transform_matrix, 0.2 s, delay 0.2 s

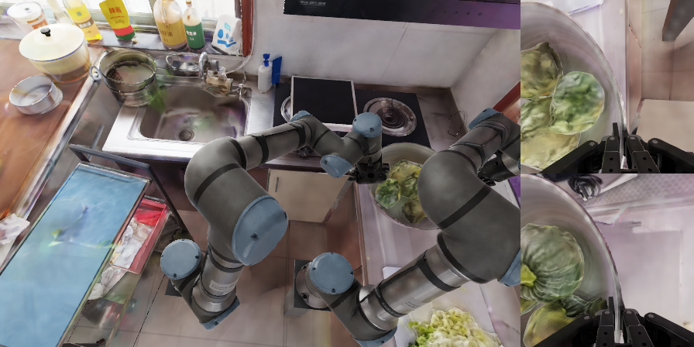R 342 -694 192, 0 34 -94, 0 -94 -34, 8. L 340 -376 189, 1 -35 -94, 1 94 -35, 6. Camera -188 -9 1055, 51 2 -86, 8 -100 2
right matrix: 1.000 -0.002 0.002 0.342 -0.003 -0.942 0.337 -0.694 0.002 -0.337 -0.942 0.192; gripper: 0.008
left matrix: -1.000 0.008 0.005 0.340 0.006 0.938 -0.346 -0.376 -0.007 -0.346 -0.938 0.189; gripper: 0.006

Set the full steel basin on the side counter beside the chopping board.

right matrix: 1.000 -0.002 -0.002 0.319 -0.001 -0.941 0.338 -0.716 -0.003 -0.338 -0.941 0.173; gripper: 0.000
left matrix: -1.000 0.006 0.003 0.318 0.005 0.940 -0.342 -0.397 -0.005 -0.342 -0.940 0.171; gripper: 0.000
